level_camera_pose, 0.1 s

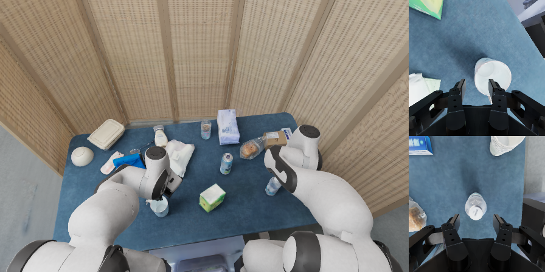R 365 968 470, 0 100 0, 7 0 -100, 55. L -172 1033 397, -4 100 -7, -52 -8 -85, 38. Camera 1185, 1 82 57, 100 -1 0
R591742368500600500507500400055 L457758349496600493448492415038

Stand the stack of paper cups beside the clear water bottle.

R591742368500600500506500400055 L457759350496600492448491415038
